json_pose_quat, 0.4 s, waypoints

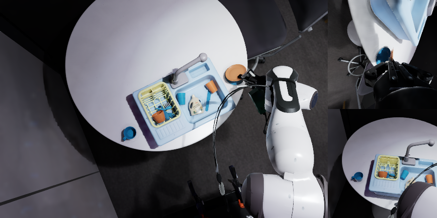R 683 -291 62, 61 32 -73, 64 33 69, 5. Camera 485 161 1145, 16 -6 -99, -33 -94 0
{"arm": {"position": [0.683, -0.291, 0.062], "rotation": [0.192, 0.482, 0.794, 0.316], "gripper": 0.005}}

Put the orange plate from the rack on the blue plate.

{"arm": {"position": [0.691, -0.295, 0.058], "rotation": [0.197, 0.480, 0.789, 0.328], "gripper": 0.000}}
